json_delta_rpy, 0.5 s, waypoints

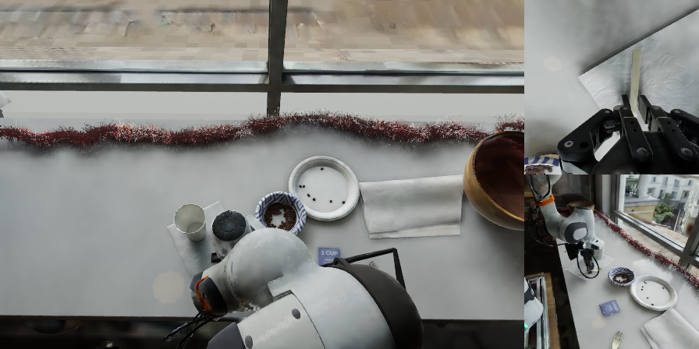R 322 142 18, 0 0 -100, 1 100 0, 19. Camera 82 81 1039, 46 -1 -89, -2 -100 0

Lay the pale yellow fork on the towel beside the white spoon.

{"arm": {"position": {"x": 12.1, "y": -45.3, "z": 40.1}, "rotation": {"roll": 0.1, "pitch": 0.2, "yaw": 0.8}, "grip": 0.50}}
